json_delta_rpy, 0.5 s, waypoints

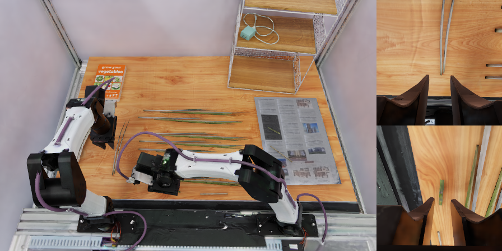R 113 86 33, 2 21 -98, 100 -9 0, 21. L 252 321 96, 16 1 -99, 0 -100 -1, 23. Camera -168 8 960, 50 2 -86, 2 -100 -2

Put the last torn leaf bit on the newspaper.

{"right": {"position": {"x": -1.6, "y": 0.9, "z": -10.0}, "rotation": {"roll": -0.9, "pitch": 1.1, "yaw": -4.3}}, "left": {"position": {"x": -0.1, "y": 0.0, "z": -1.3}, "rotation": {"roll": 0.0, "pitch": 0.3, "yaw": 0.0}, "grip": 0.29}}
